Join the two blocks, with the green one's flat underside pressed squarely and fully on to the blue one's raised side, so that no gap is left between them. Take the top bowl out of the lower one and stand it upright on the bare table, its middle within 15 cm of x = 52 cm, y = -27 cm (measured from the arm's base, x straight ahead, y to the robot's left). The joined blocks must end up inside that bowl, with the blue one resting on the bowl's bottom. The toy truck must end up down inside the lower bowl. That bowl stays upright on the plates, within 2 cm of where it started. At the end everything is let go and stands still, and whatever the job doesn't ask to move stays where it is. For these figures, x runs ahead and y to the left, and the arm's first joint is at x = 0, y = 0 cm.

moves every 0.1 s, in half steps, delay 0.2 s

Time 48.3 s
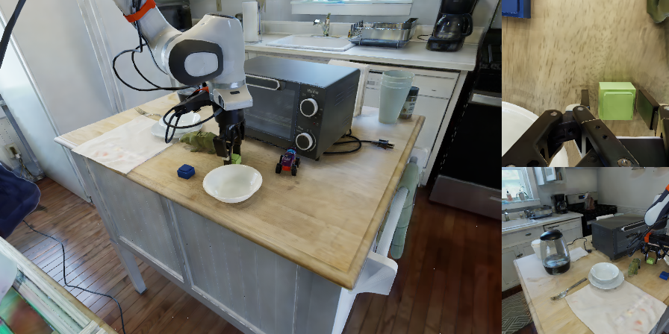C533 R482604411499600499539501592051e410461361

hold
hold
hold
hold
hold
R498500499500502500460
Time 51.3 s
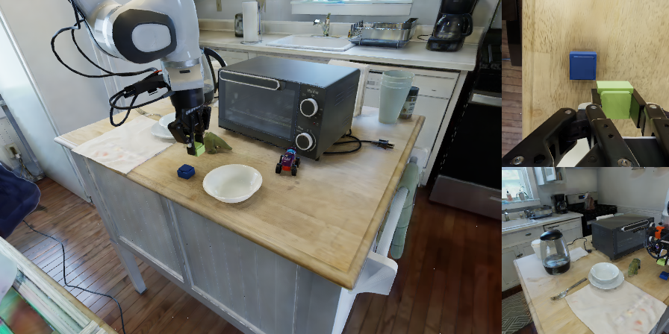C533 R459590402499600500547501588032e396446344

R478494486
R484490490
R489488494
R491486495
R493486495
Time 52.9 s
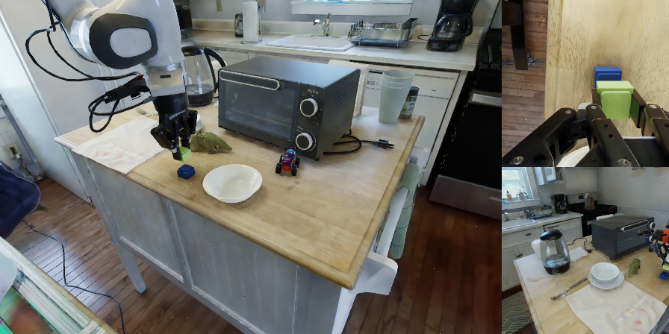C533 R452590398500600500548500588032e394444339

R501512503
R501522503
R502532505
R502540505
R504542508
R505540510
R506534513
R509528512
R510522512
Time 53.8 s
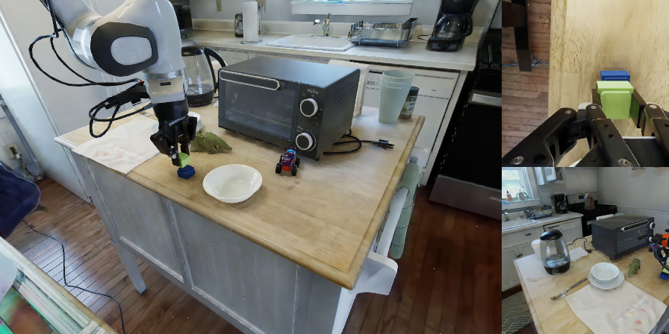C533 R451594397499600499549501587032e394445342

R510518512503496497490
R510514512503496499490
R510514512
R509514512
R509514512
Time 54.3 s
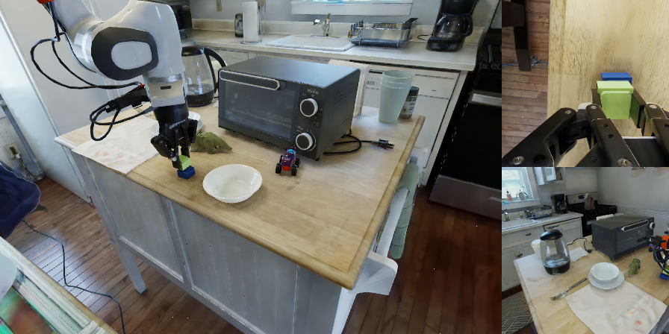C533 R451596397500600499549501587032e395445344

R509512512
R510510508
R509506503
R508502501
R504498499
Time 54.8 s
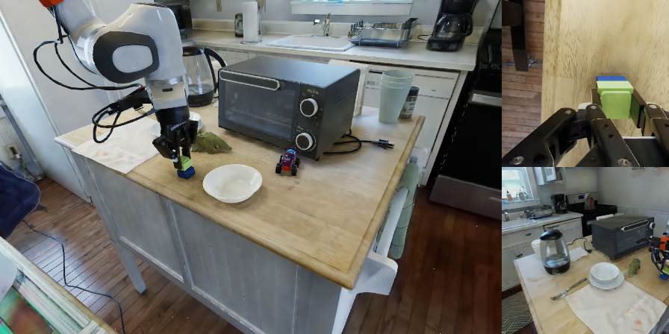C533 R452597399500600499547501588032e395446346

hold
R498496499
R496496501
R496496499
R496496499
R496496499
R496496499
R496496499
R496496499
R496500499
R496504499
R496508499
R496510499
R497514497
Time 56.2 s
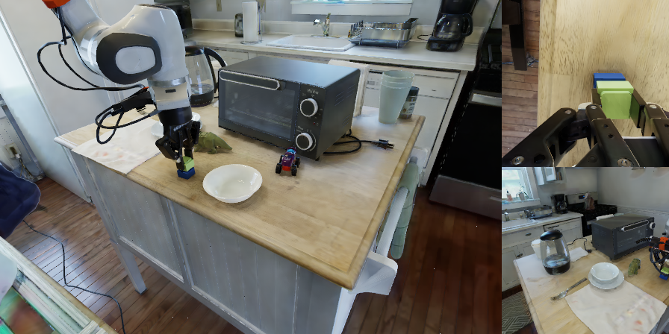C533 R453598399500600500547500588032e396447347

R499516496
R501516496
R502514494
R502514494
R502514494
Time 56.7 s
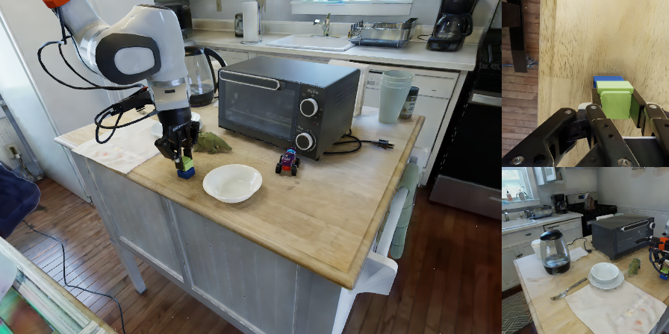C533 R452598400499600500548500588032e396447347

R502514494
R502514494
R502514494
R502514494
R502514494
R502514494
R502514494
R502514494
R502514494
R502504494
R502494494
R502472494
R502452494
R502440494
R498432495
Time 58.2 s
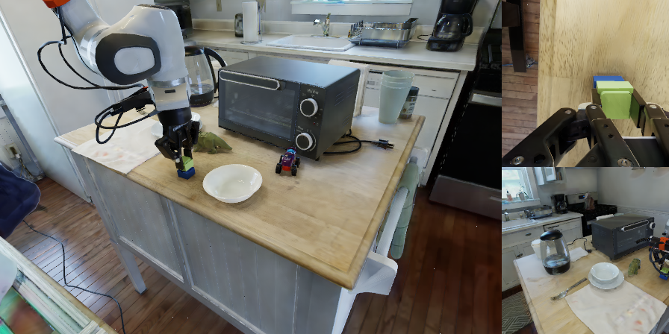C533 R453598400500600500547500588032e396446346

R494450494
R492468493
R491486490
R491498490
R491498490
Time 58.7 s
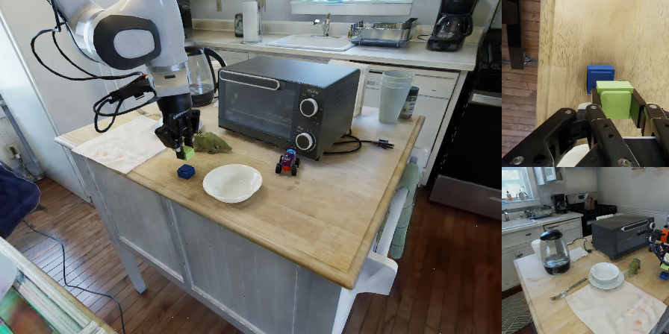C533 R454591400500600502546498589032e394444340

R492496493
R494496494
R496494494
R496494494
R496494494
R495494496
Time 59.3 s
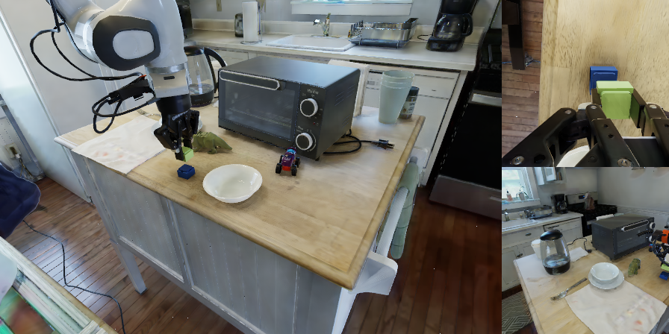C533 R453591400500600501546499589032e394444340

R494494498
R496494499
R500494500
R500494500
hold
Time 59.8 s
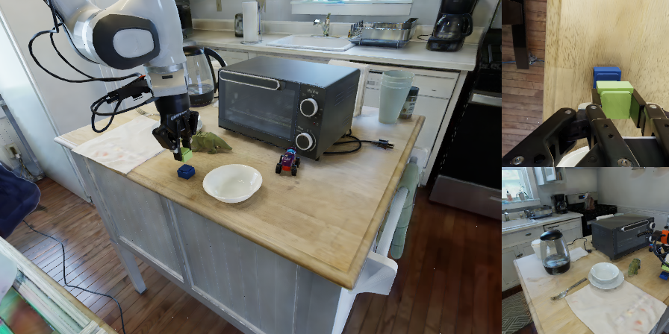C533 R453591399500600499547501588032e394444340

hold
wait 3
R500514500
R497524501
R497534501
R499542504
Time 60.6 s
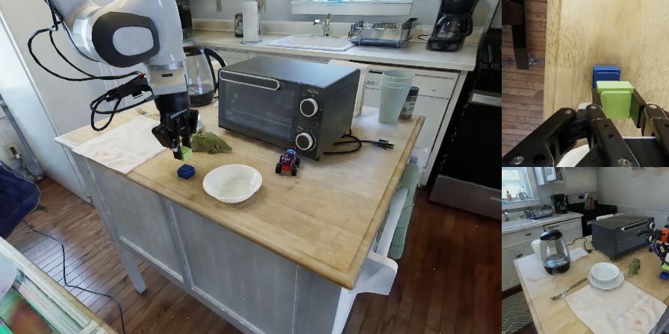C533 R453590399500600500547501588032e394444340

R502544507
R505542508
R505538508
R507532509503496497490
R509526510505496498490
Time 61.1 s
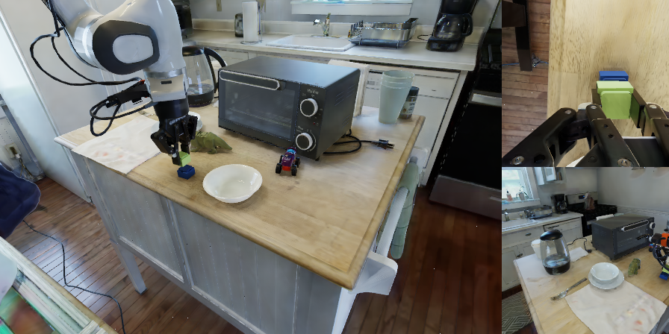C533 R451594398499600498548502587032e394445342

R509520510505496498490
R508518507505496498490
R508516507
R508516507
R508516503
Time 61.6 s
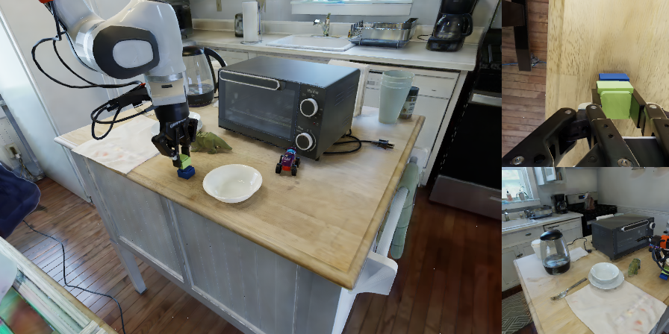C533 R451596398499600499548501588032e395446344

R506512500
R504506499
hold
R501498503
R501496503
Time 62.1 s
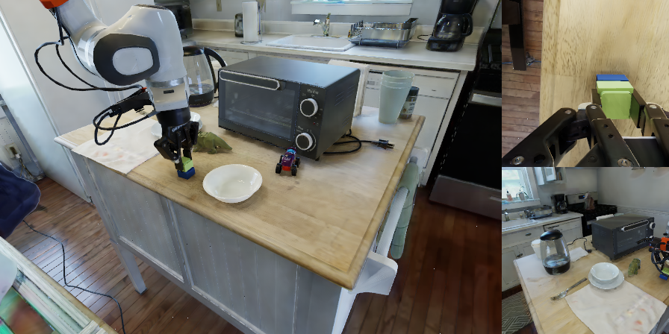C533 R452598399500600500547500588032e396446346

R501496503
R501496503
R501496503
hold
hold
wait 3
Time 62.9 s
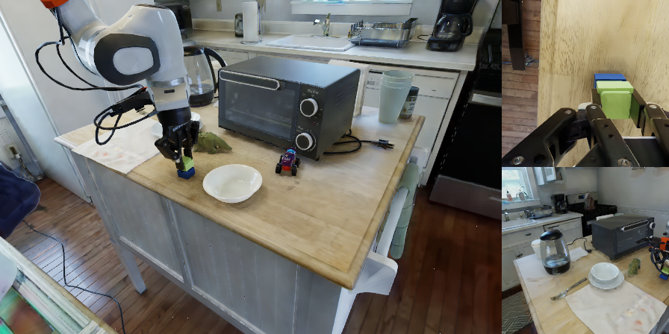C533 R453598399501600500547499588032e396447346

R498502499
R498506499
R498508499
R498512499
R499514497
R501518498
R501516496
R501514496
R501514496
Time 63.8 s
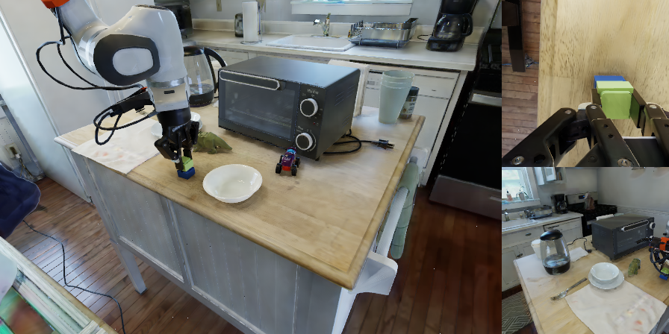C533 R452598399500600501547499588032e396447346

R501514496
R501514496
R501514496
R501514496
R501514496
R501514496
R501514496
R501514496
R501514496
R501514496
R501504496
R501494496
R501474496
R501452496
R501440496
R499430497
R494442498
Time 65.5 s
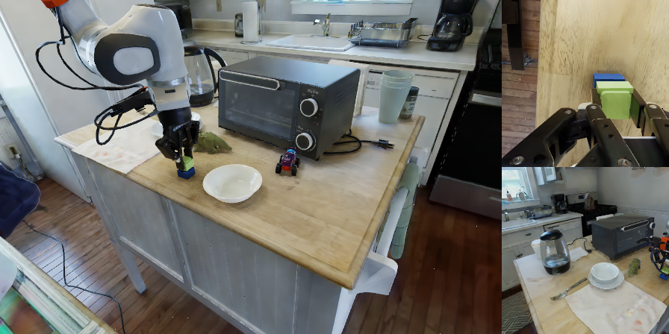C533 R453597399501600501546499589032e396446346

R491460497
R489476494
R490488492
R488488491
R488488491
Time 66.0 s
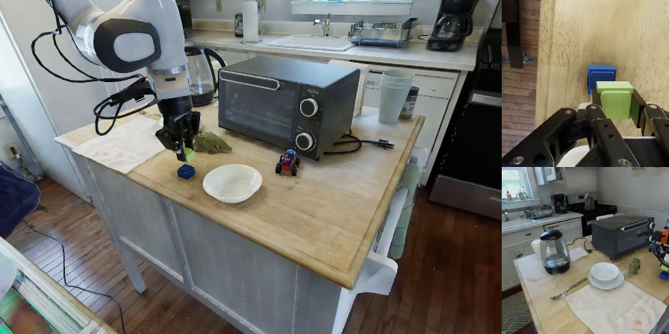C533 R454592400501600502545498589032e395444341

R490488492
R490488492
R490488492
R489488494
R491488497
R494488500
R496492499
R497496497
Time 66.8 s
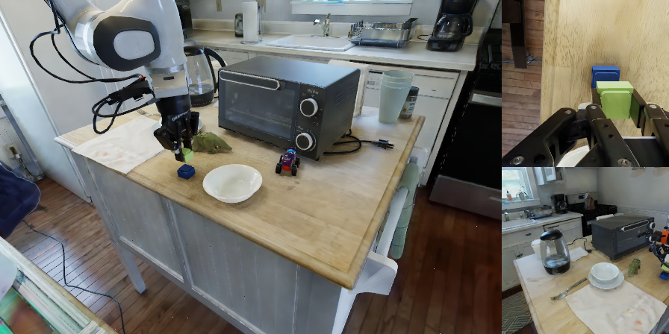C533 R453591399500600500547500588032e394444341

hold
hold
hold
hold
hold
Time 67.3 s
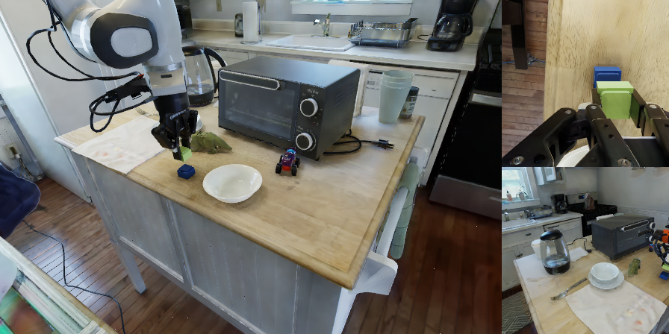C533 R453590399500600500547500588032e394444339

R503500503
hold
R503500503
hold
R503500503
R503512503
R502522505
R502532505
R502542505
R502542507
R502540505
R504534506
R505530504
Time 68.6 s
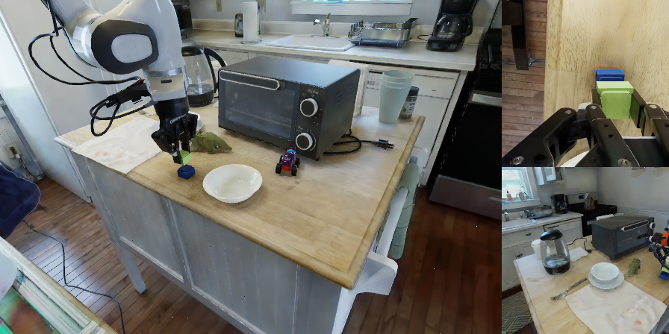C533 R452593399500600500548500588032e394445342

R507522505
R507518505
R507514505
R507514505
R507514505
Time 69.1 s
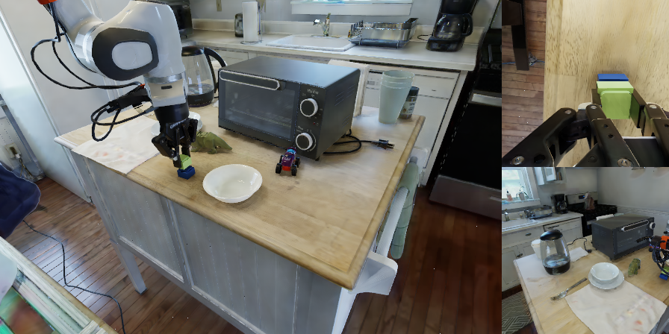C533 R452596398500600499548501588032e395446344

R508512503
R508510501
R506504502
R505500504
R501498503
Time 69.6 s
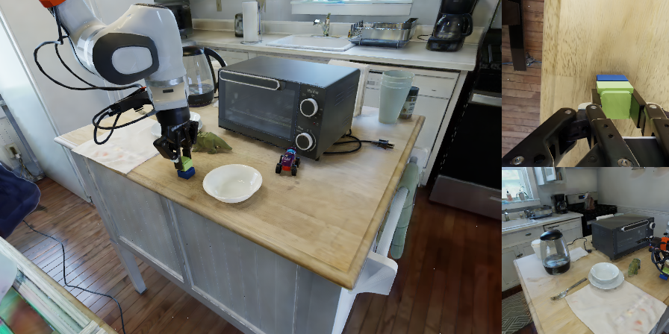C533 R452598399500600500547500588032e396446346

hold
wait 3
R498502499
R498504499
R498508499
R498512499
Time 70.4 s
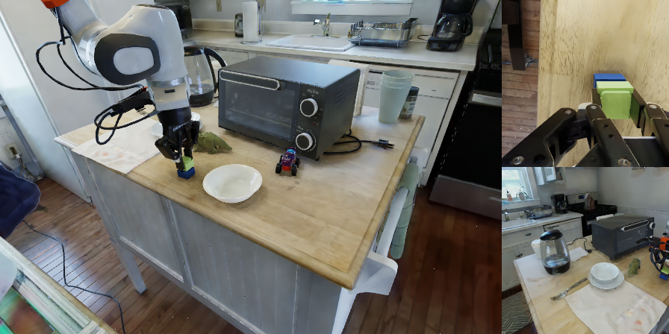C533 R453598399500600500547499588032e396447346

R501514498
R501514498
R501514498
R501514498
R501514498
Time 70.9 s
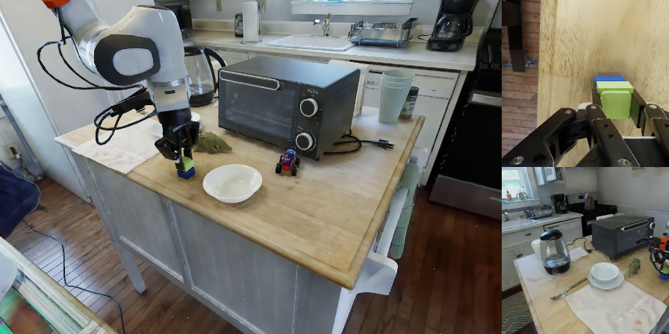C533 R452598399500600501547499588032e396447346

R501514498
R501514498
R501514498
R501514498
R501514498
R501514498
R501514498
R501514498
R501514498
R501514498
R501510498
R501506496
R501504496
R501500496
R501500496
R502498494
R502498494
R502498494
R502498494
R502498494
R502498494
R502498494
R501498496
hold
R496498499
R496498501
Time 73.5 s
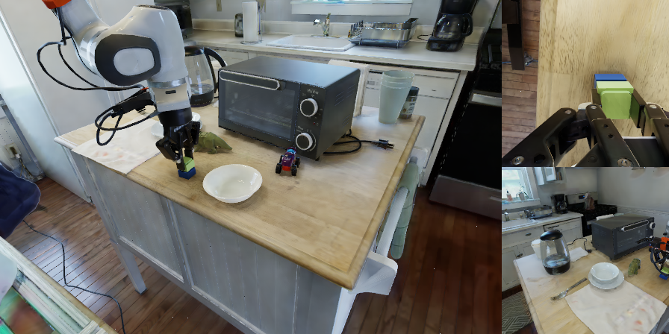C533 R453598399500600501546499589032e396447346

R496498501
R496498501
R496498501
R496500501
hold
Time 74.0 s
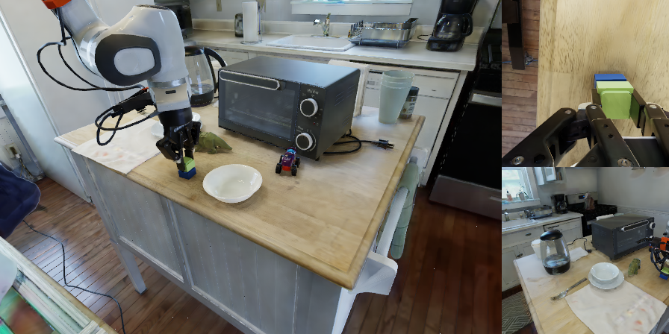C533 R453598399501600500547499588032e396447346

R498502499
R501504498
R501506498
R501510498
R503512497
R503514497
R503514499
R503514499
R503514499
R503514499
R503514499
R503514499
R503512499
R504508501
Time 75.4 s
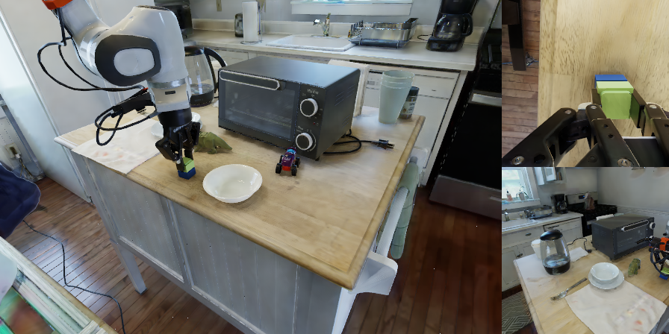C533 R453599399500600500547500588032e396447347

R504506501
R504506501
R504506501
R504506501
R504506501
R504506501
R504506501
R504506501
R504506501
R504506501
R504492501
R504480501
R509450499
R514418497
R540402478
R560392464
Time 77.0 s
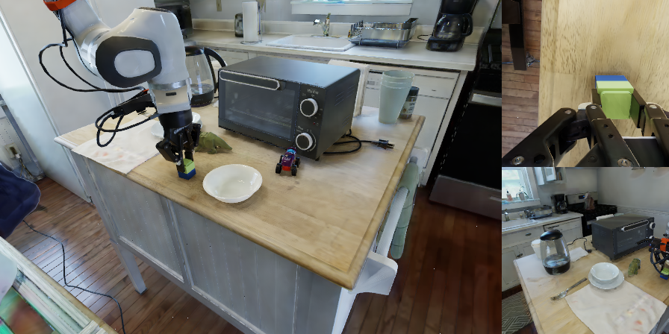C533 R454598398500600499547500588032e396447346

R587410442
R608432424
R610458421
R603476427
R580490448
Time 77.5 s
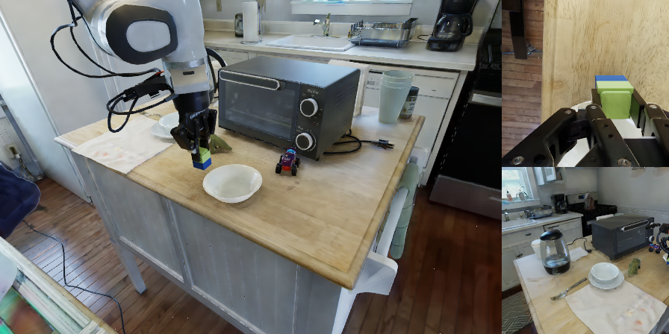C533 R468587390501600500548499588032e397444338

R563500467
R545504482
R533502491
R525496494
R520492499
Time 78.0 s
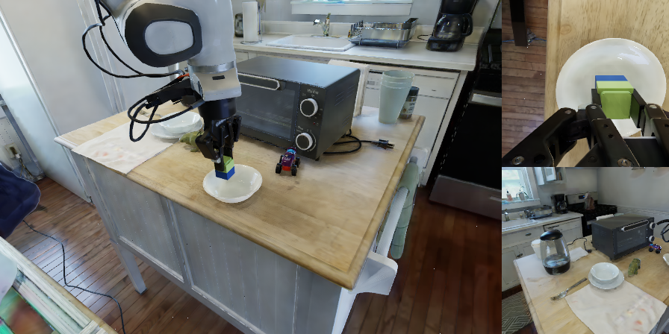C533 R481587379501600500548499588032e401445339

R515488501
R510484502
R508484503
R508482503
R506484502
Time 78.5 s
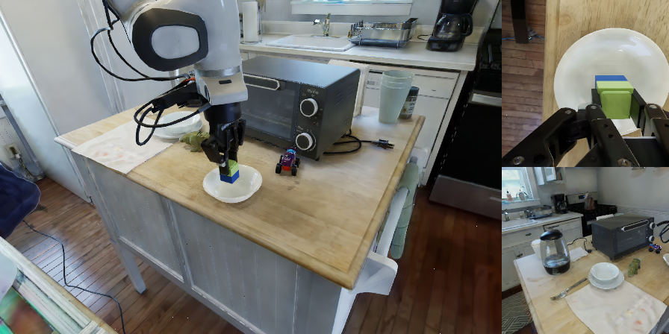C533 R483589379501600499547500588032e402447341

R502488501
R497490501
R496494501
R494494500
R496496501
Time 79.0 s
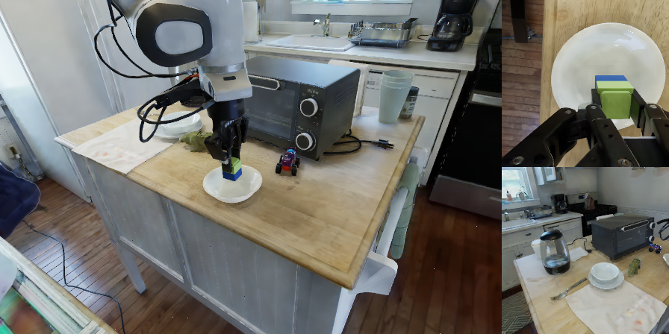C533 R485587379500600500547500588032e403447340

R496496501
R496498499
R494500498
R494502498
R494502498
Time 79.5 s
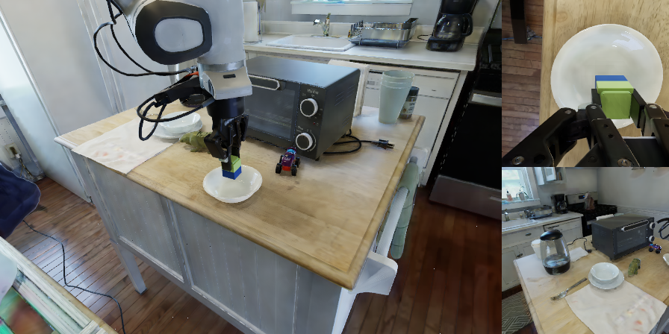C533 R484586379500600500547500588032e402446340

R496502499
hold
hold
hold
hold
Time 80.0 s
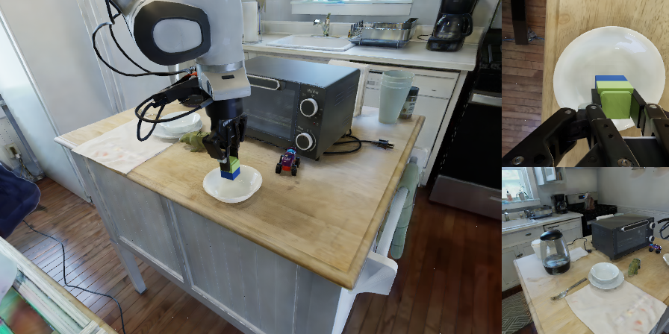C533 R484586379500600500547500588032e402446340

R504514501
R503530503
R505550504
R509570505
R514572503
R515568501
R517552500
R518538502
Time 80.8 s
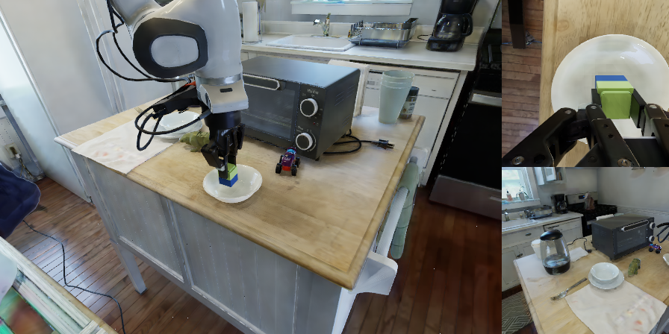C533 R482593379499600502547499588032e404448343

R520526503
R519518505
R521514506
R519514505
R519514507
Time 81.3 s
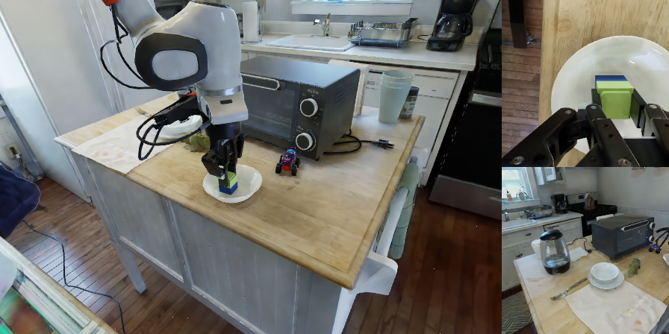C533 R482597379499600501547500588032e406450346

R519514507
R518514504
R514512503
R508510501
R504504501
hold
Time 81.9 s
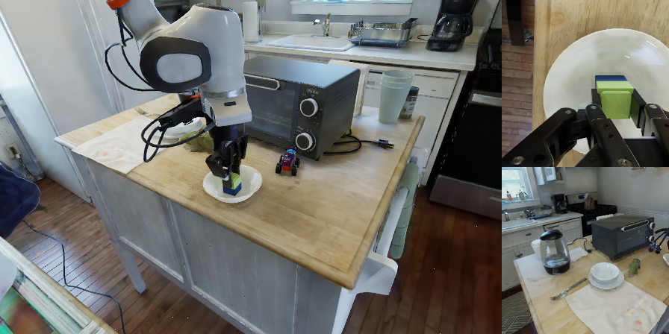C533 R484598379500600500547500588032e407451347

hold
hold
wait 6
R497500497500500500517
R497500497500500500517
R497500497500500500517
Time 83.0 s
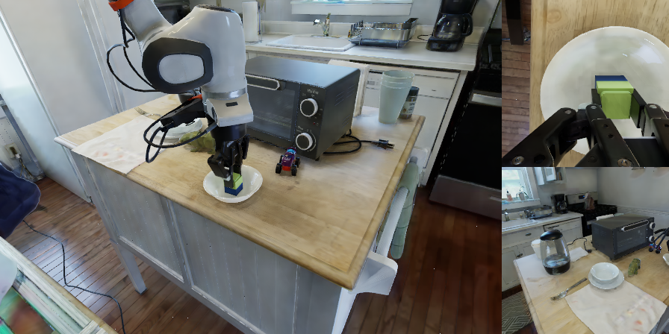C533 R485598380500600500547500588032e408452348

R498500499500498500510
hold
R499494502
R501494503
R499494502
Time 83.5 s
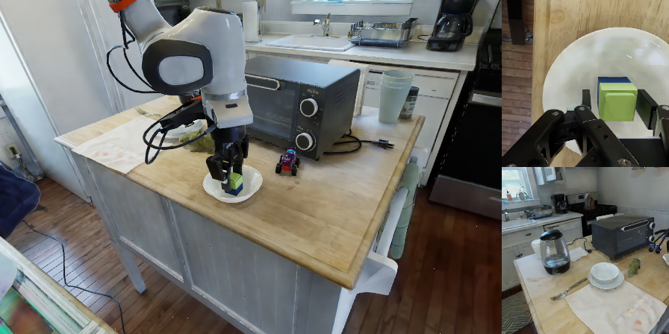C533 R484599379500600500546500589049e408452348

R499496502
R499496502
R499496502
R497496501
R498482499
R498468499
R507444505499488497500
R513426505495476496500
R533426514493444489500
R551432525493416485500
R567452533492394480500
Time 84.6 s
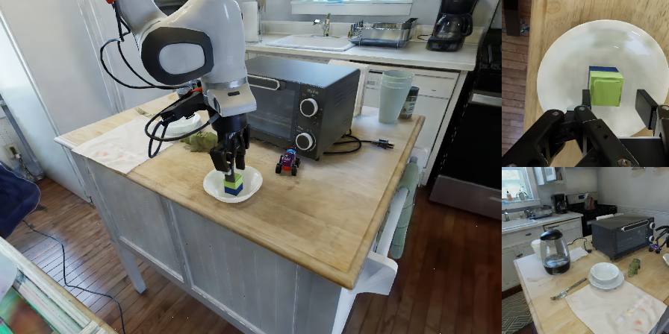C533 R487593381504600501538498592049e406450345

R581470536494382475500
R586486538499380474500
R568498524499412480500
R566508524500418483500
R551512523500438487500
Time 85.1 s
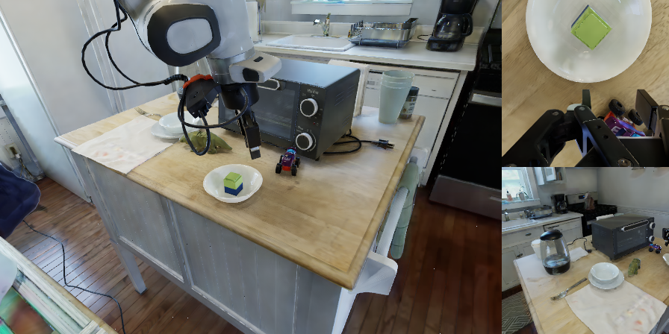C533 R498583388517598507472497596049e406448342

R557516531505432487500
R548518526503448491500
R555518530506438489500
R548518526505450491500
R551520529509444493500
